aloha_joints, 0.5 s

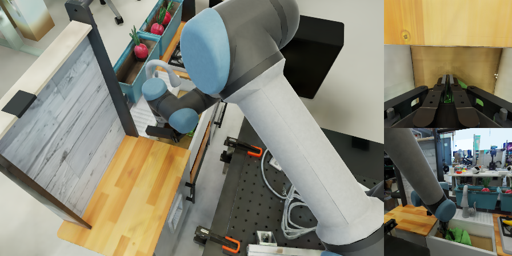R joints -208 -28 94 -149 -98 238, 577 -191 311, -17 -6 -98, 98 7 -18, 4. Camera 314 304 1227, 20 -51 -83, -93 -37 0
[-3.628, -0.485, 1.645, -2.606, -1.707, 4.158, 0.04]

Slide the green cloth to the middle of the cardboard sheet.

[-3.633, -0.482, 1.645, -2.617, -1.716, 4.164, 0.21]
